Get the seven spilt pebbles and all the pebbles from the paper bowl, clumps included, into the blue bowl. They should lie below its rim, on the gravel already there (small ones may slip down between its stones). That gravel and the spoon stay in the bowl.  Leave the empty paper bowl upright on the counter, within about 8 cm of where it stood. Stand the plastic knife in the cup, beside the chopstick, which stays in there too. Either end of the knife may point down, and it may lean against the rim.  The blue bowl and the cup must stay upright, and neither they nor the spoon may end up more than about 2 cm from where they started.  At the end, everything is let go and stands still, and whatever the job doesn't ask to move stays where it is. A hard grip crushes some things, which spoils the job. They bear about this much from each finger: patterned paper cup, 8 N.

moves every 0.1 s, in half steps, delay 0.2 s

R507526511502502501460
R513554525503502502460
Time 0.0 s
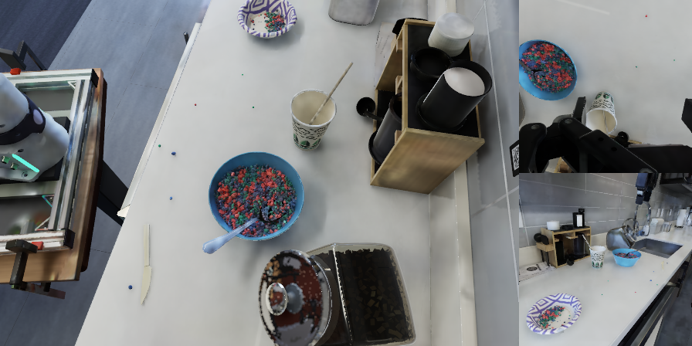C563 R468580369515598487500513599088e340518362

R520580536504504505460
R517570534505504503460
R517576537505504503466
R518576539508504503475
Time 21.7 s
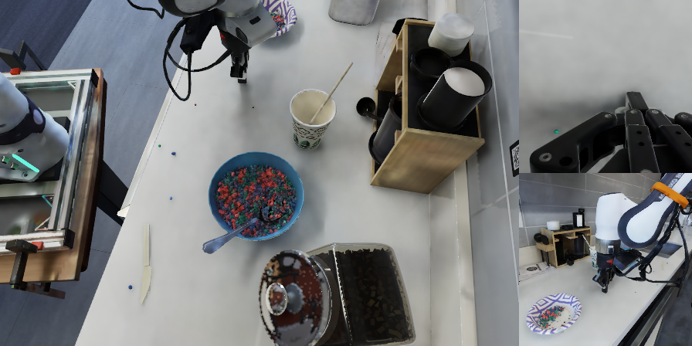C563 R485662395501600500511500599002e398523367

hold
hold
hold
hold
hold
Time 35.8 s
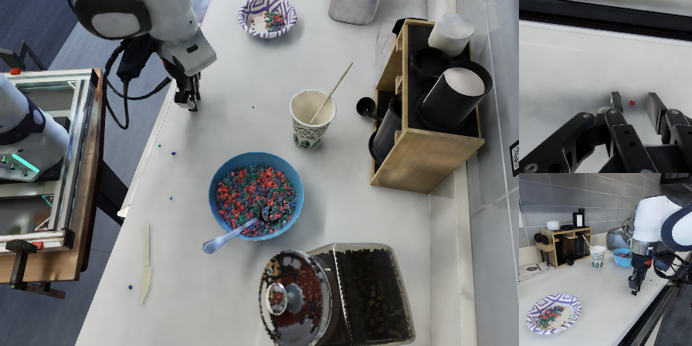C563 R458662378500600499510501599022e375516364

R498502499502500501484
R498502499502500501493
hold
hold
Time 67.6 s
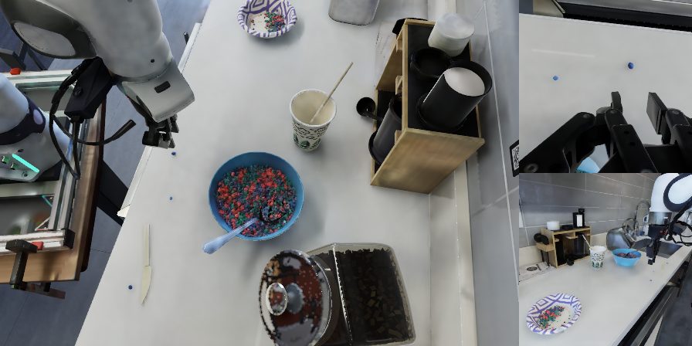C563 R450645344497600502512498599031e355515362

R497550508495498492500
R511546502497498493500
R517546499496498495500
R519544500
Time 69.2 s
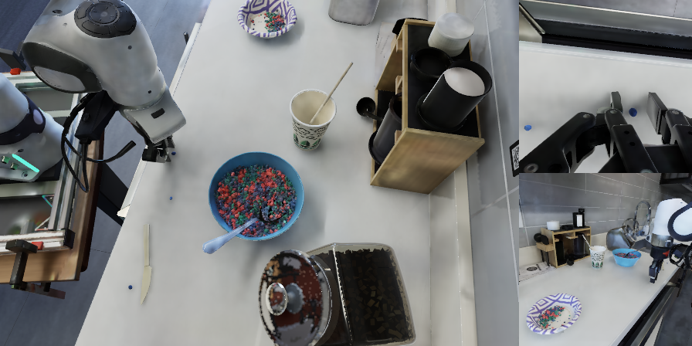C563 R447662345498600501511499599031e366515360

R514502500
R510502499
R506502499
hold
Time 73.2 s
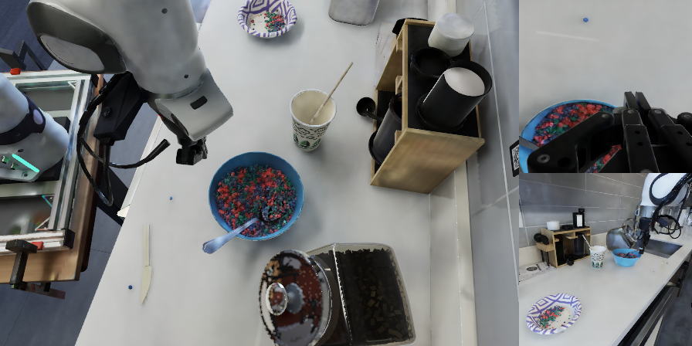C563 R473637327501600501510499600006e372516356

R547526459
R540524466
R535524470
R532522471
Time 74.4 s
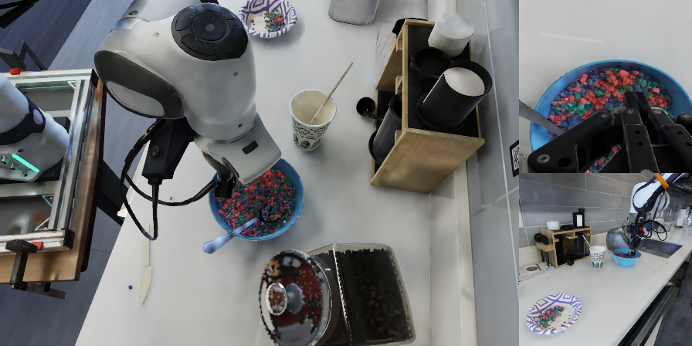C563 R483646320497600502510499599006e388519353

R514504485497500493495
R514502485497500493495
R511500486497502493495
R509502489496502495495
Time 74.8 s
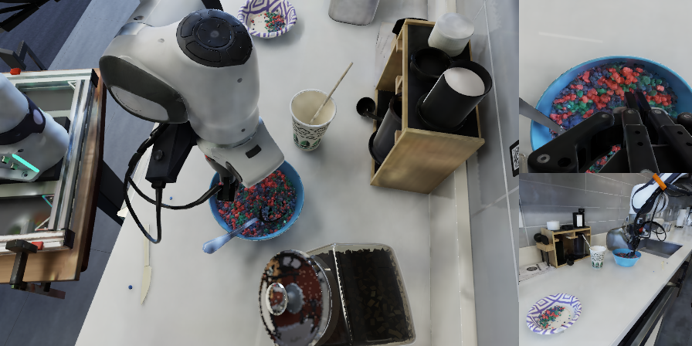C563 R484646318498600501510499599006e389520352

R504502493
hold
hold
hold
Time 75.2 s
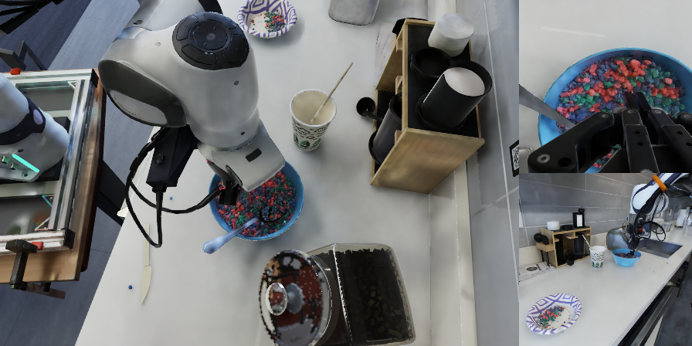C563 R486646317500600501511499599006e390520352

hold
hold
R497500498
R497500498
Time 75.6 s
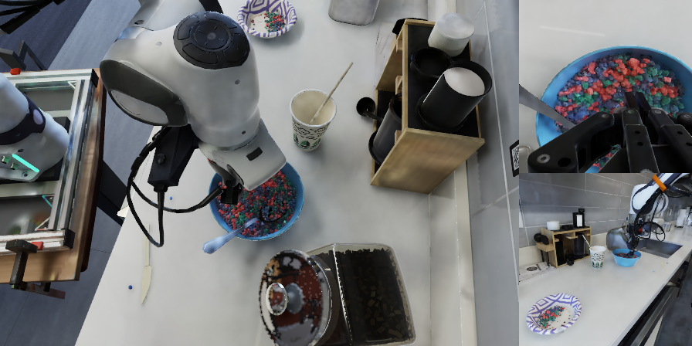C563 R486646317500600500510500599006e390520352

R496500500
hold
hold
hold
hold
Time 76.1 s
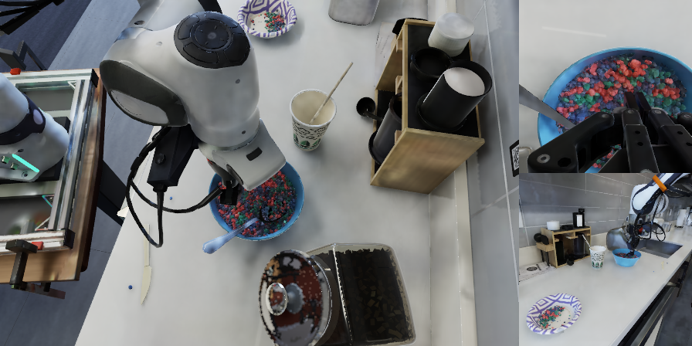C563 R485647317500600500511500599006e390520352

hold
R500498500500500500525
R500498500500500500525
R500498500500500500523
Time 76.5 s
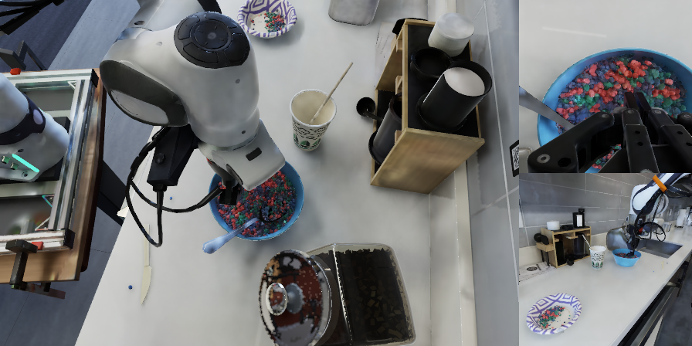C563 R485647317500600500511500599007e390520352

R500498500500500500513
hold
hold
hold
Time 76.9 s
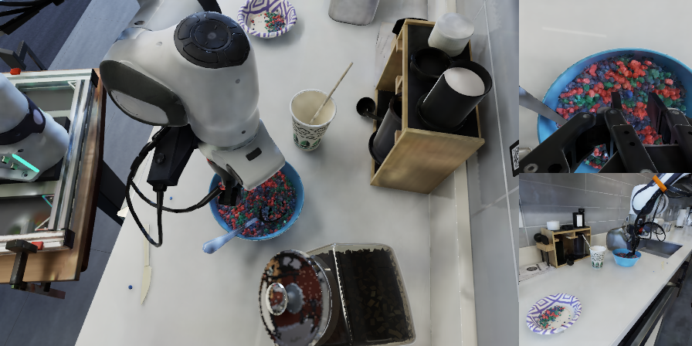C563 R485647317500600500511500599031e389520352

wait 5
R470466503
R443436504
R413434507
R390444509
R378464511
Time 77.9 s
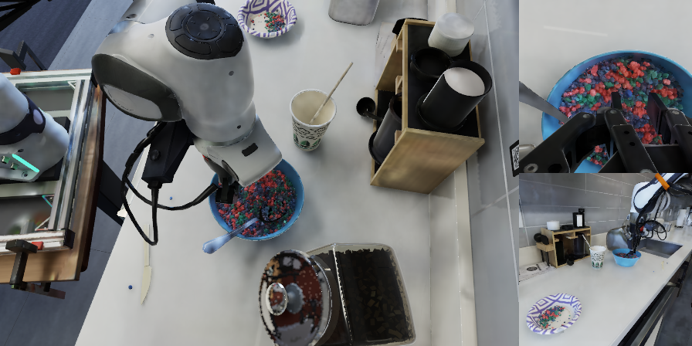C563 R482642317501600499511501599031e384518353

R401482511
R405500512
R406512510
R400522508
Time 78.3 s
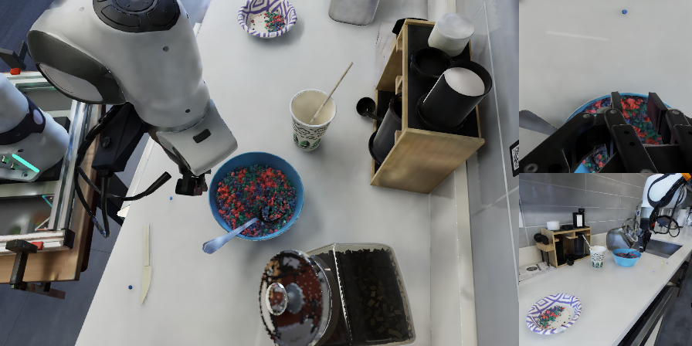C563 R467638318500600499511501599031e369515356

R424518504
R440534502
R451552502
R457568501
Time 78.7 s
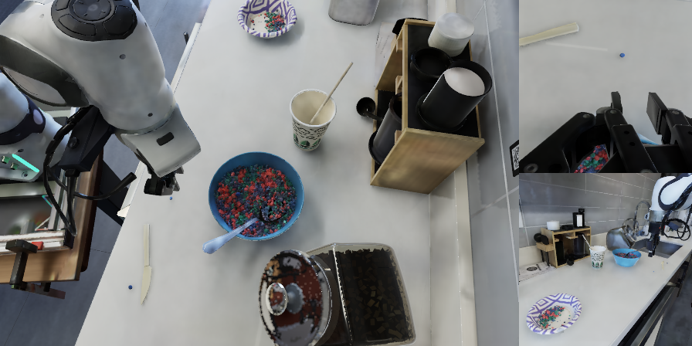C563 R456642319499600499512501599031e363515357

R466560498
R480556494
R494552491
R500550488
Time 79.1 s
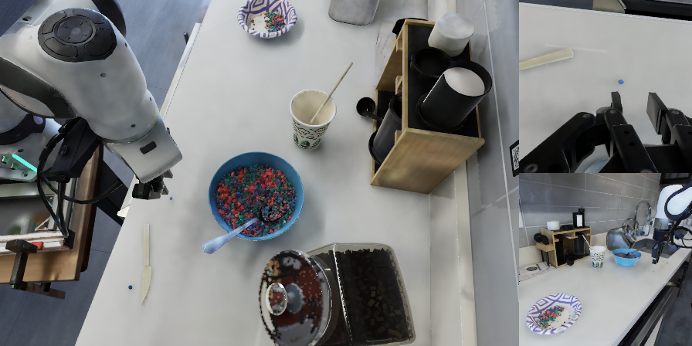C563 R450650321499600499513501599031e363515357

R503548488
R504542486
R506536487
R506530487
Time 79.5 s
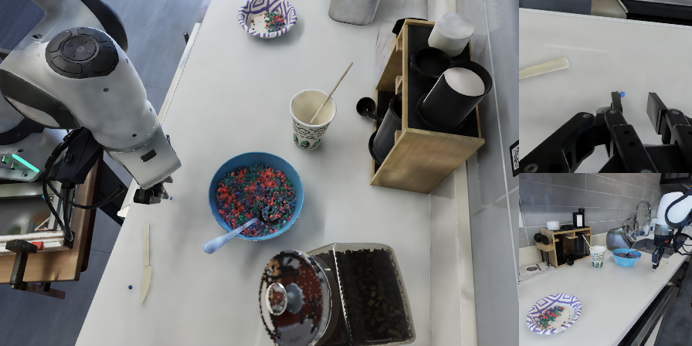C563 R450656321500600499513501599031e367515356

R505528489
R505526492
R505526492
R505520492
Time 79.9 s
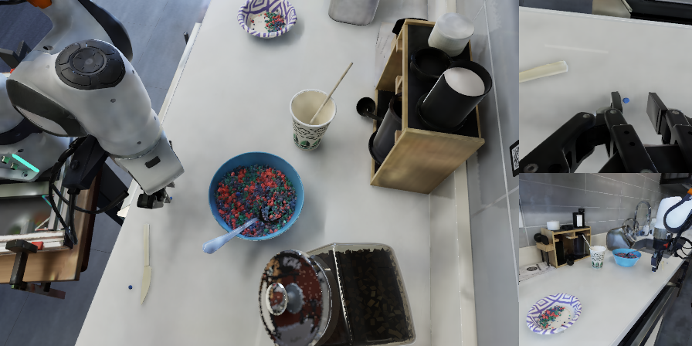C563 R450660320499600499512501599031e371515355

R505516492
R505510492
R505506492
R505506492
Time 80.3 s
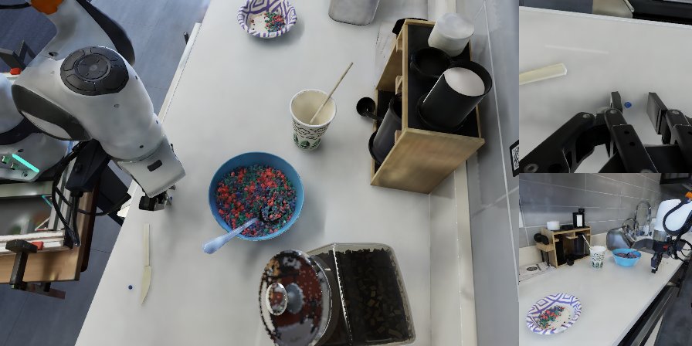C563 R450661320499600498512502599031e372516354

R505504492
R506504494
R507504497
R507502500
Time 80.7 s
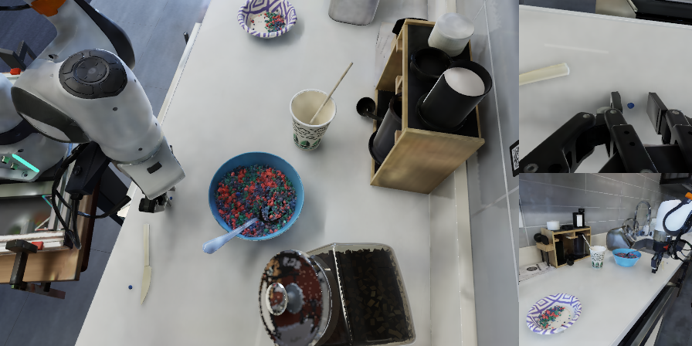C563 R450662319500600499511501599031e373516354

R507500500
R506500501
R506498501
hold
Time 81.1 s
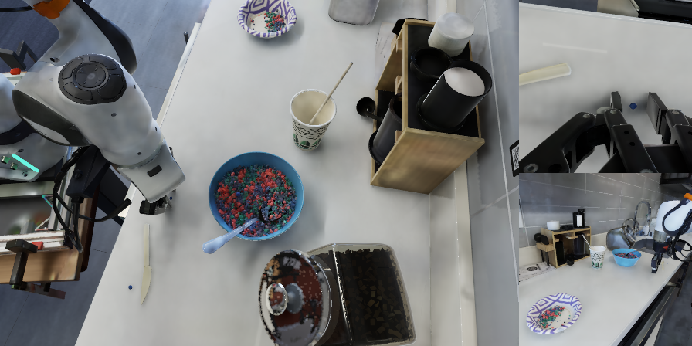C563 R450662319500600500511500599031e374516354

hold
hold
hold
hold
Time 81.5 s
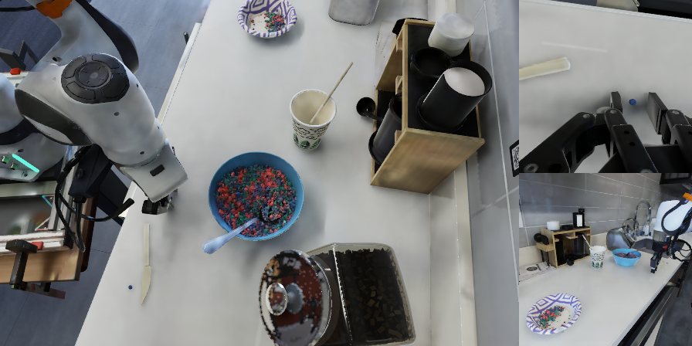C563 R451662319500600500511500599031e374516353

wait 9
R497502501
hold
R497502501500500500470
R499502502500500500470
R499502502500500500473
R499502502500500500483
R499502502500500500493
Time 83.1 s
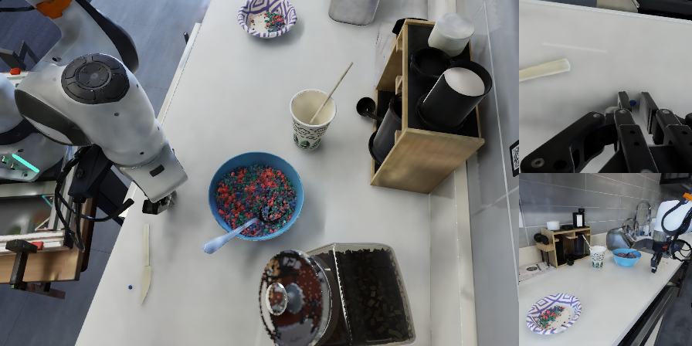C563 R451662319500600500511500599008e374516353

R499502502500500500495
R499502502500500500495
R499502502500500500495
R499502502
R499502502
R499502502
R499502502
R499502502
R497502501
R497502501
R498502499
R514464500500498500495
R532424499500496500495
R553388495
R569360491499494497495
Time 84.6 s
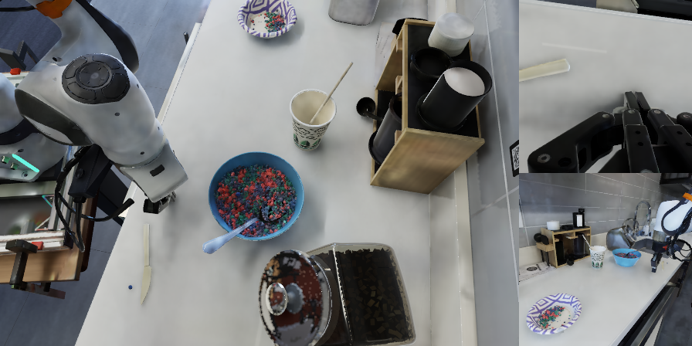C563 R451661320499600500510500599005e373516354

R586362490499494497495
R598374491499492497495
R603420489498492499495
R603462489500494500495
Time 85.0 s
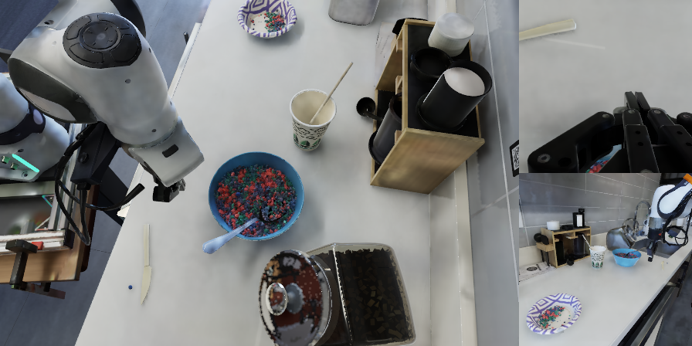C563 R462643319500600500507500600005e369515355

R597496488501494503495
R572512486500496504495
R562522484500494504495
R552524485
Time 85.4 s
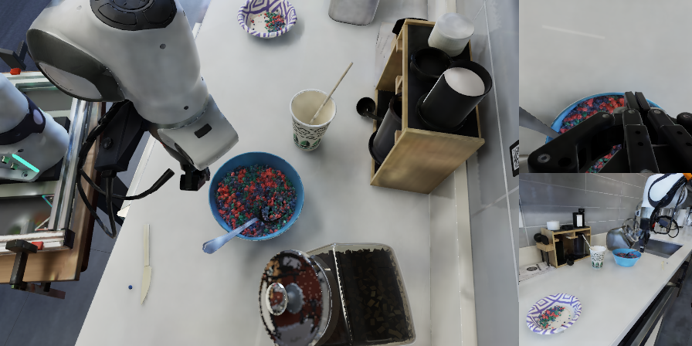C563 R474639319501600500505500600005e374516355

R549520486
R546518486
R542514486
R539512487499494497495
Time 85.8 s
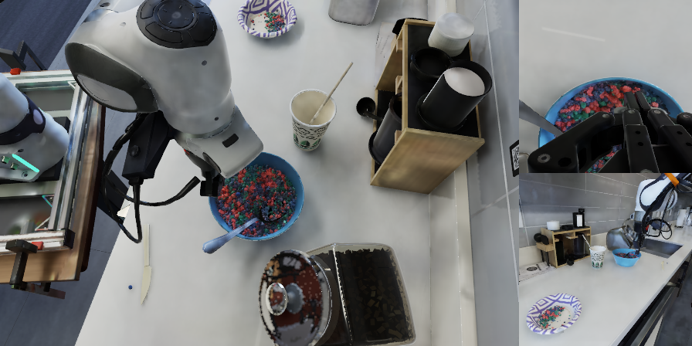C563 R479644319499600500505500600005e383518353

R538510488500494496495
R538508488500494496495
R538508488499494494495
R535506486499494494495
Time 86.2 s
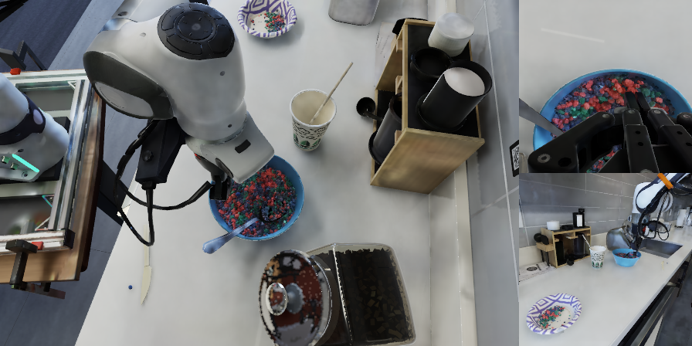C563 R481646319498600501504499600005e386519353

R532504487499496494495
R526500488499496494495
R524498489499496494495
R522496488499496494495
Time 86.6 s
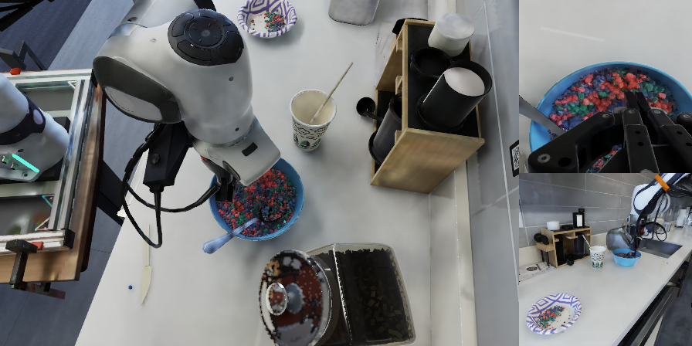C563 R483647319498600500504500600005e388519353

R521494489499496494495
R518496490
R511498493
R504500493
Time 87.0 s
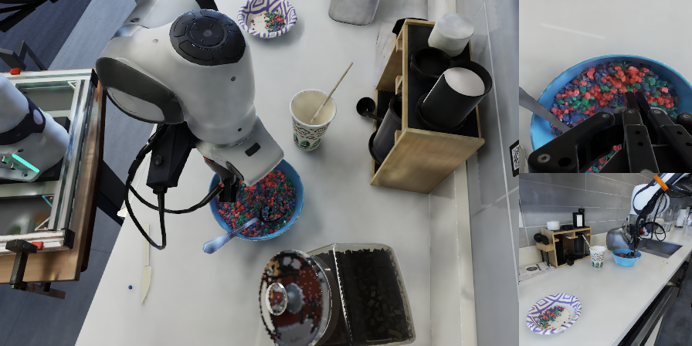C563 R485646318500600500502500600005e389520352

R500502496
R498500496
hold
hold
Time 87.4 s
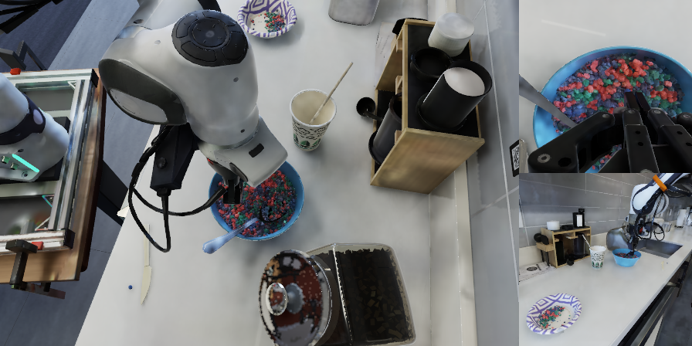C563 R485647317500600500502500600005e389520352

hold
hold
R499498502500500500525
R499498502500500500525
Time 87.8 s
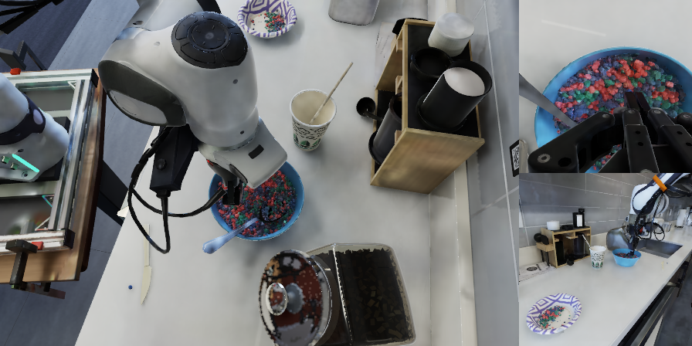C563 R485647317500600500502500600005e389520352

R499498502500500500523
R498498499500500500514
R498498499
hold
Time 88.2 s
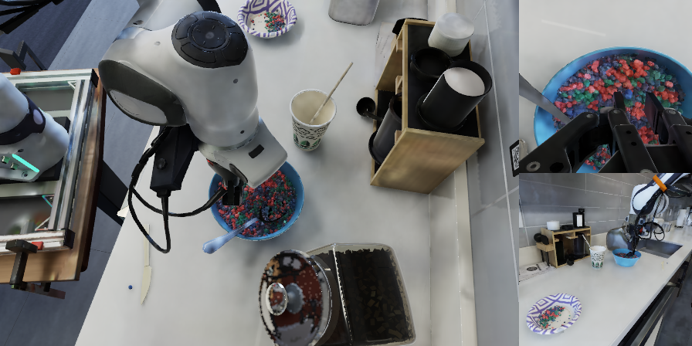C563 R485647317500600500502500600030e389520352

hold
hold
hold
hold
